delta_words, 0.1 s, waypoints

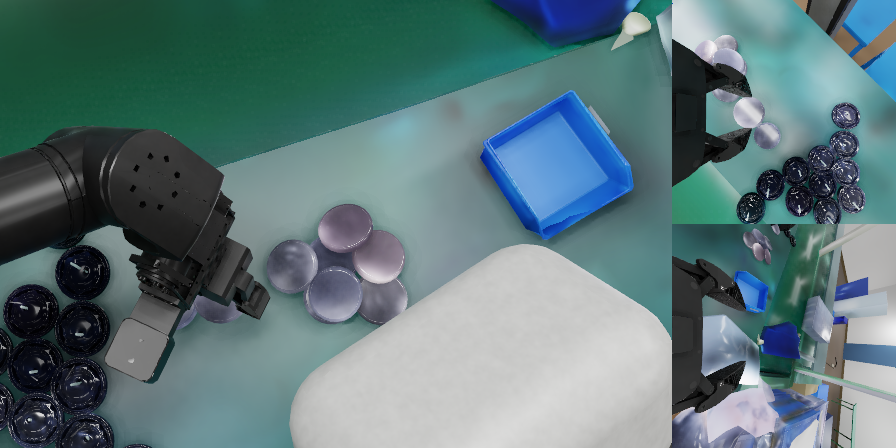R 443 875 269, -51 60 62, 77 -1 64, 92. L -128 1049 93, 0 99 -14, -91 6 42, 58. Camera 1091, 0 99 16, 100 0 0

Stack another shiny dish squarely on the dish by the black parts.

L left 62 down 3 near 9 tipnear 4 ccw 18 tipleft 5 close 10
